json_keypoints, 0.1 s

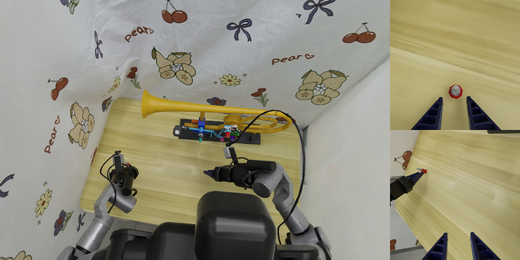R 337 12 192, 28 72 -63, 35 -69 -63, 26. L 380 390 29, 69 17 -71, 24 -97 0, 28. Camera 20 56 1292, 41 2 -91, 7 -100 1
{"right": {"points": [303.2, -74.4, 267.5, 329.0, 28.2, 206.4, 345.0, -3.5, 177.2]}, "left": {"points": [297.5, 368.8, 113.8, 385.7, 366.3, 29.1, 374.1, 412.8, 29.1]}}

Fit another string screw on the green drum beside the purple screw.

{"right": {"points": [303.2, -74.4, 267.6, 328.9, 28.0, 206.3, 344.9, -3.4, 177.4]}, "left": {"points": [300.7, 369.5, 109.8, 388.9, 366.1, 24.9, 377.2, 413.6, 24.9]}}
